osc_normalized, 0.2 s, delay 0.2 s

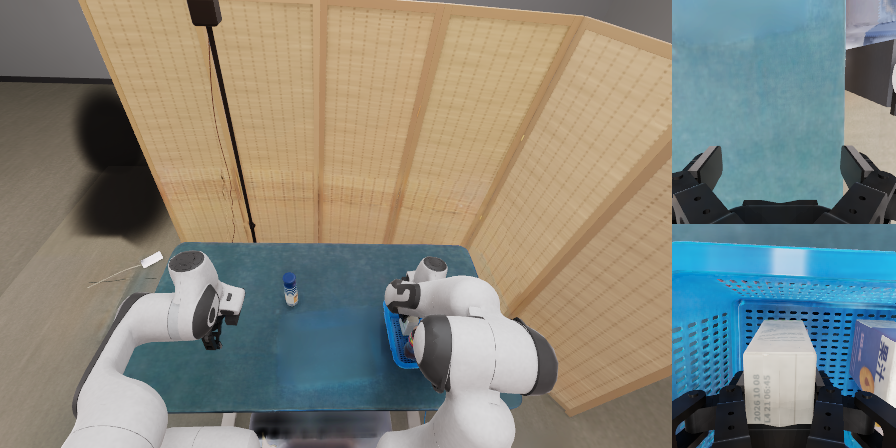R 467 -309 95, -3 2 -100, 13 -99 -2, 37. L 297 292 298, 0 0 -100, -100 0 0, 85. Camera -85 -13 1155, 69 0 -72, 3 -100 3

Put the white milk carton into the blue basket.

[-0.002, 0.001, -0.003, 0.000, 0.000, 0.000, 0.99, 0.000, 0.000, 0.000, 0.000, 0.000, 0.000, -1.00]
